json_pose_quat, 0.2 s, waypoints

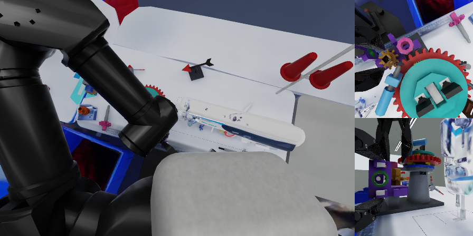R 182 133 94, 48 88 1, 2 0 -100, 77. L 216 166 150, 7 11 -99, 88 -48 1, 36. Camera 149 58 863, 20 5 -98, 24 -97 0
{"right": {"position": [0.182, 0.133, 0.094], "rotation": [0.687, -0.684, 0.168, -0.179], "gripper": 0.077}, "left": {"position": [0.216, 0.166, 0.150], "rotation": [0.027, -0.857, -0.510, -0.059], "gripper": 0.036}}

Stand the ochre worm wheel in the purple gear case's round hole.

{"right": {"position": [0.181, 0.134, 0.094], "gripper": 0.063}, "left": {"position": [0.218, 0.163, 0.156], "rotation": [0.023, -0.859, -0.508, -0.061], "gripper": 0.037}}
